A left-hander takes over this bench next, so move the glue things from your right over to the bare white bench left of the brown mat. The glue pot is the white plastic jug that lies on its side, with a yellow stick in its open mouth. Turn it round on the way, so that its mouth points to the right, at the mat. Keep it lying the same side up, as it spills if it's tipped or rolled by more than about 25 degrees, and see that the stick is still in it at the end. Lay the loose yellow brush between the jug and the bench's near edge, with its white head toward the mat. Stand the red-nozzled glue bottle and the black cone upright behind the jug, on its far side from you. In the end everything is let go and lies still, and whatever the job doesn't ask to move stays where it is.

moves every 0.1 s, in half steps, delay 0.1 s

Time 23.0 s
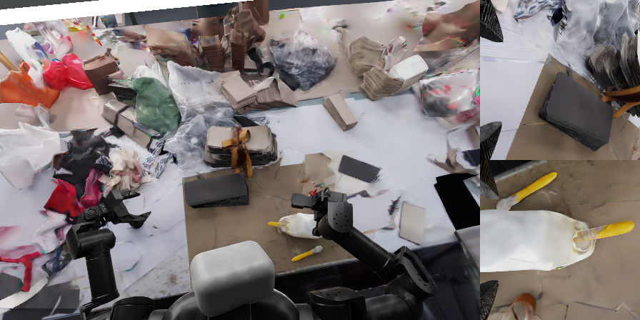C561 R577772332500600500516500599092e617703263 L407763354559566546551514415092e398737242

L520488502502508502500
hold
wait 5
R500522500e496510498
R500564502e486530495
R498578496e485534492
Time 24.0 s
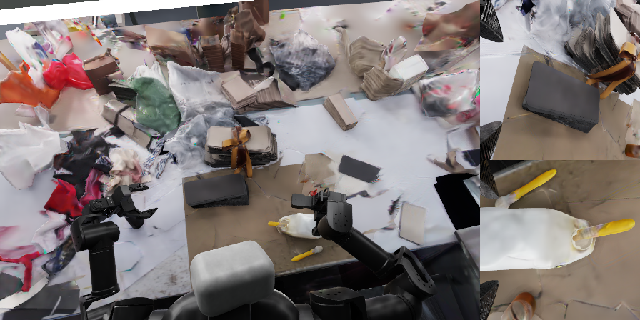C561 R577777333500600502516498599092e617705263 L409762354560567545548515414092e397736245

R497546490e490518495
R501512494
hold
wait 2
R500510500e498504500
R500528500e494510499
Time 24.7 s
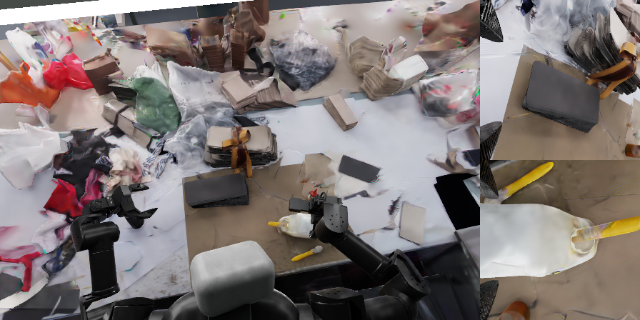C561 R577783332500600501516499599092e615709262 L409762354560567545548515414092e397736245

R500534498e492512497
R499520494e496508500
R498506496
hold
hold
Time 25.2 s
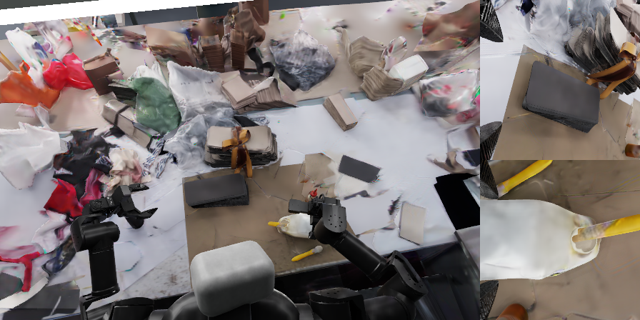C561 R577787332500600500516500599092e614710262 L409762354560567545548515414092e397736245

hold
R498502500500500500484
R496502500500500500484
R496500500500500500485
R498500500500500500485
R498500500500500500485
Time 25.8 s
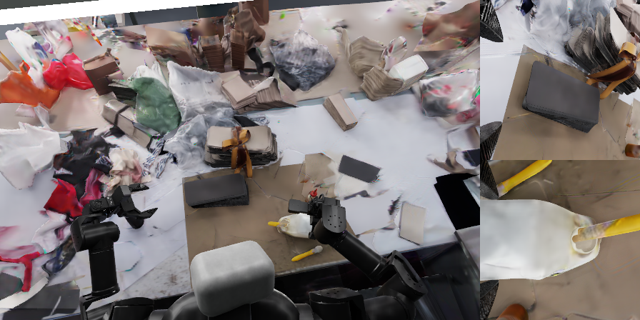C561 R577787332500600501516499599092e615709262 L410762354560567545548515414092e397736245

hold
R498478500e504492504
R498438500e511476507
R503422506e515470510
R508450517e509480507
R507482511
R508494505
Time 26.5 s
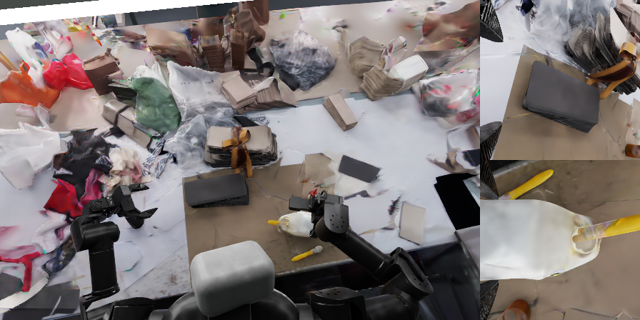C561 R575778331499600500515501599092e616706263 L410762354560567545548515414092e397736245

R508494505
R507494507
R505492507
R504494504
R504496504
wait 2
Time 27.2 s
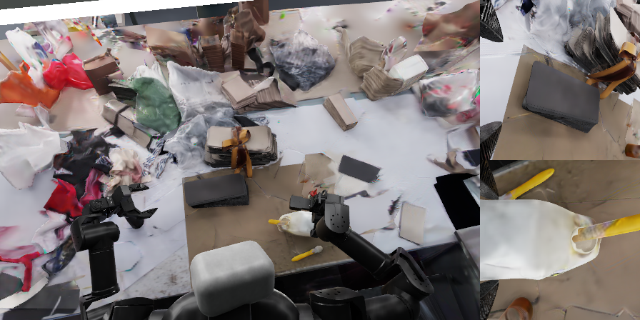C561 R576777332500600500516500599092e615707264 L410762354560567545548515414092e397736245

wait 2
R494502501500496502490e498502504
R472508503498488504490e491510511
R439516506497478506490e482520522
R403520508497464510490e471528533
R376520510499454512490e464530543
R355518508499444514490e454530554
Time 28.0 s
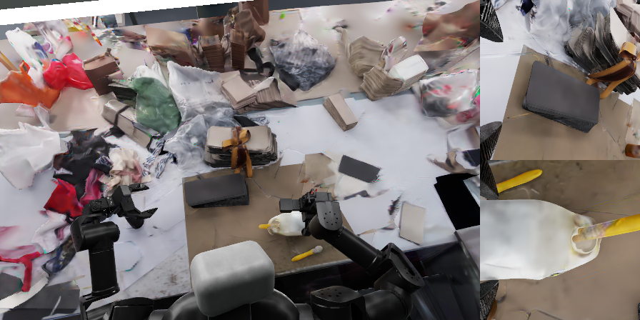C561 R559781334494600498491501600092e610710270 L410762354560567545548515414092e397736245

R337512502501434514490e445528563
R330504495503428512490e439522570
R329498485505424509490e432512578
R334494473508420505490e428502579
R349492463508418503490e426492579
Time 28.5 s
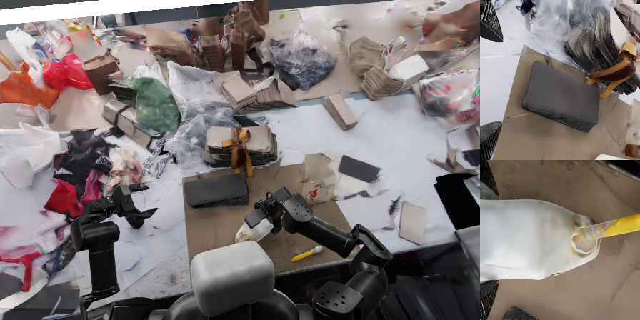C561 R517782331488599495430495572092e596714286 L410762354560567545548515414092e397736245

R372492457508420499490e426482573
R398494458511424495490e429474567
R420496458511430493490e434470560
R443500462509440489490e441470550
R461502470507450489490e448472539
